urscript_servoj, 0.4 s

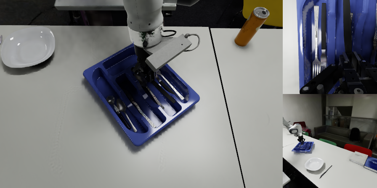R joints 43 32 -30 -117 41 151 123, 608 145 86, 14 11 -98, 65 -76 1, 12. Camera 937 108 610, -45 1 -89, 1 100 1
servoj([0.7510, 0.5646, -0.5184, -2.0473, 0.7203, 2.6279, 2.1432])
rq_move(219)

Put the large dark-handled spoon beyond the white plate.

servoj([0.7677, 0.5278, -0.5376, -2.0729, 0.6940, 2.6058, 2.1750])
rq_move(255)
